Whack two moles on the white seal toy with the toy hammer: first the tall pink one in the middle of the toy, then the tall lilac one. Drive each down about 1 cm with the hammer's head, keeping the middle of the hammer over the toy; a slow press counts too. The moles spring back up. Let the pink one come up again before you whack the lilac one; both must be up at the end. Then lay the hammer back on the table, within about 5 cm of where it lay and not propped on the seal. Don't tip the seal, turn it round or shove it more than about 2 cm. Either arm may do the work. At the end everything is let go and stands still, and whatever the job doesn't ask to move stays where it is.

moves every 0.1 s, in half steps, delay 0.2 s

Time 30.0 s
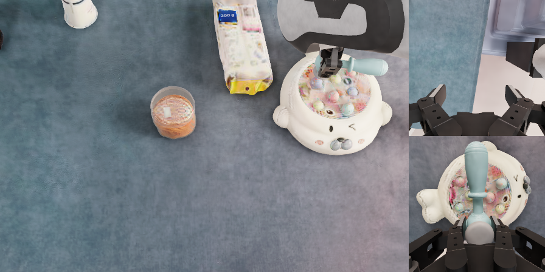C565 R554690376503600500487500401035e564567275 L429644286500600497517497401085e449557172

hold
hold
R500496498
R500496498
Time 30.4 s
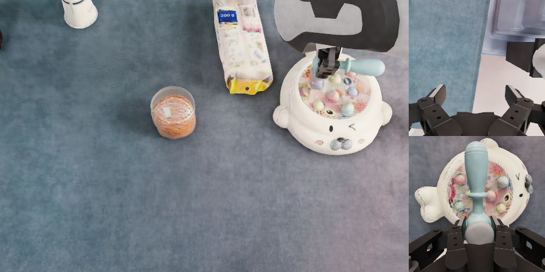C565 R553691377503600499488499401035e564568276 L429644286500600497517497401085e449557172

R500496498
R500496498
R500496498
R498496498
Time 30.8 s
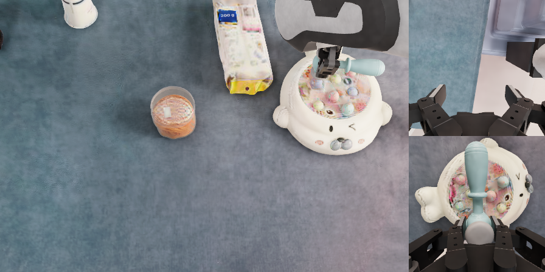C565 R553691377503600499487499401035e564568276 L429644286500600497517497401085e449557172

R498496498
R500496498
R500496498
R500498498
R500498496
R500510496498500498490
R502520498
R502526498496502496490
R502534500
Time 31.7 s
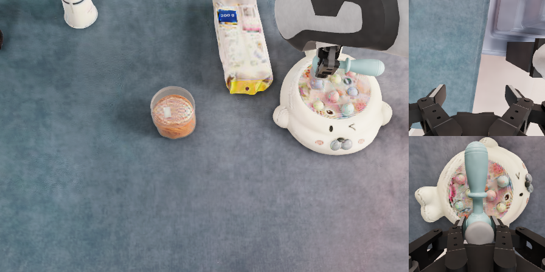C565 R553691377503600499487499401035e564568276 L429644286500600497517497401085e449557172

R502538500
R502540504
R502534506
R501534510
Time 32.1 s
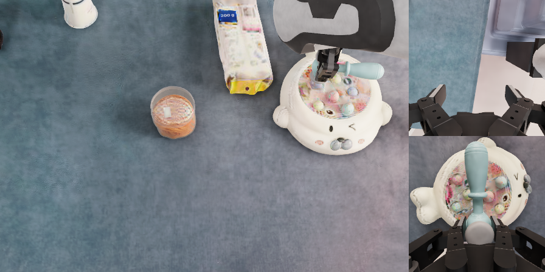C565 R553693376503600497487498401035e564568277 L429644286500600497517497401085e449557172

R501532512
R501532514
R499528514
R499526514
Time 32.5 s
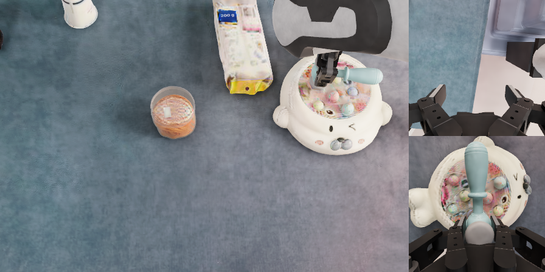C565 R553696375503600496487496401035e564569278 L429644286500600497517497401085e449557172

R499526514
R499526514
R499526514
R499526514
R499526514
R499526514
R499526514
R499526514
R499524514
R499524514
R499524514
R499530514
R499536514
R499536514
R499542514
R499546514
R499546514
R499546514
R499546514
R499546514
R499546514
R499546514
R499546514
R499546514
R499546514
R499546514
R499546514
R499546514
R499546514
R500500500500500500490
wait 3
R500518500
R500534502
R500544502
R500554502
R500560502
R500566504
R500572504
R500574504
R500576504
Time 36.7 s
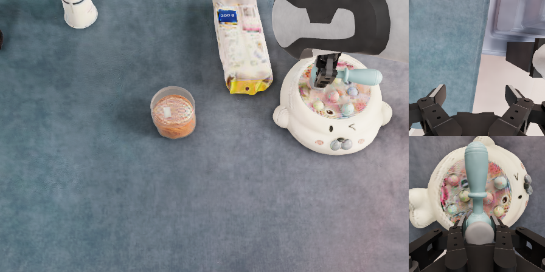C565 R553697375503600496487496401035e563569279 L429644286500600497517497401085e449557172

R500576504
R500572504
R500566504
R500566504
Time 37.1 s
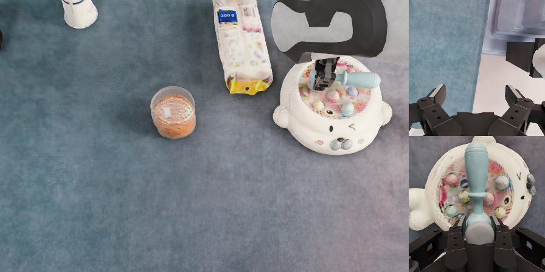C565 R553699375503600496487496401035e563570280 L429644286500600497517497401085e449557172

R500566504
R500566504
R500566504
R500566504
R500566504
R500566504
R500566504
R500566504
R500566504
R500566504
R500500500
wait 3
R500508500
R500512500
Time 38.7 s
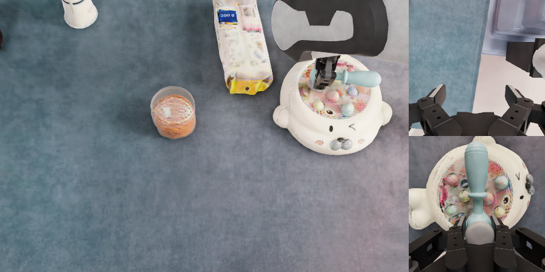C565 R553698375503600496487496401035e563570279 L429644286500600497517497401085e449557172

R500514500
R500514500
R500522500
R500530502
R500536502
R500542502
R500548504
R500552504
R500556504
R500556504
R500556504
R500554504
R500554504
R500554504
R500554504
R500554504
R500554504
R500552504
R500552504
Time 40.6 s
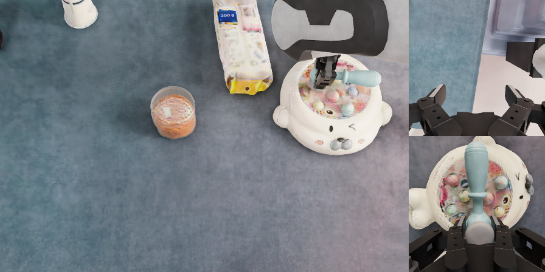C565 R553698375503600496487496401035e563570279 L429644286500600497517497401085e449557172

R500552504
R500552504
R500552504
R500500500
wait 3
R500508500
R500510500
R500512500
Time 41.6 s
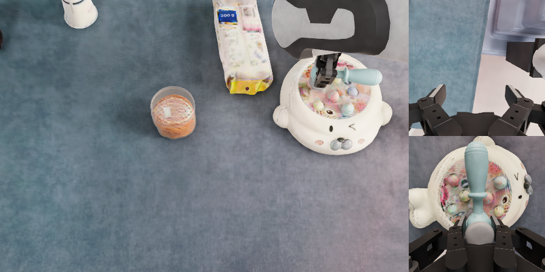C565 R553696375503600496487496401035e563569278 L429644286500600497517497401085e449557172

R500512500
R500494500
R500476500
R495454492
R489436483
R463430449500504504490
R441430416501506508490
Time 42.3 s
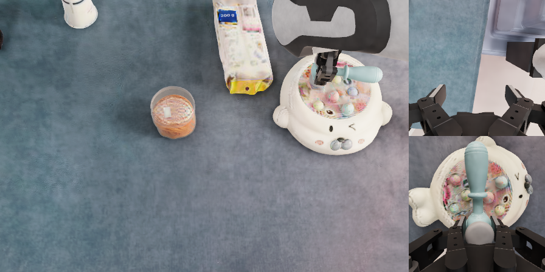C565 R553695376503600496487497401035e563569278 L429644286500600497517497401085e449557172

R414444378503512514490
R400458347503516518490
R395474331507518518490
R397484325507518518490
